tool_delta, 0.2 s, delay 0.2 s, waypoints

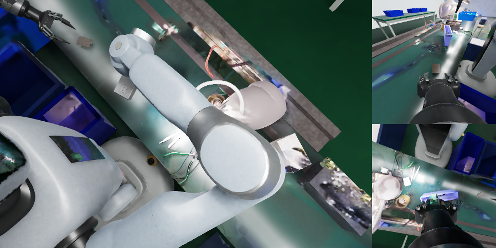R -110 802 296, 4 99 15, -87 -4 50, 32. L -499 961 574, 69 69 -20, -28 0 -96, 69. Camera 1010, 0 98 19, 100 0 0

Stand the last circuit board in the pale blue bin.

R472485528502495491483 L499500499500500500501
